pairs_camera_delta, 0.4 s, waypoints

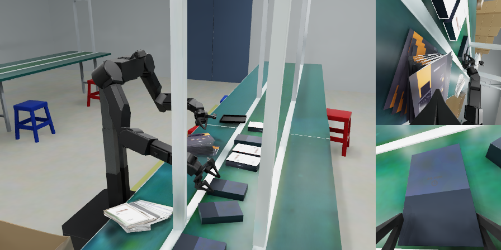R 128 276 1564, 77 63 8, -36 54 -76, 99. L 104 18 2051, 23 75 -62, 14 -65 -74, 0. Camera 832, 0 -94 -34

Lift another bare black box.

R: position x=-7 y=+14 z=+26 rotation rx=-2.8 ry=-1.5 rz=+1.0 grip=+1 | L: position x=+0 y=+0 z=-1 rotation rx=+0.4 ry=+0.3 rz=-0.2
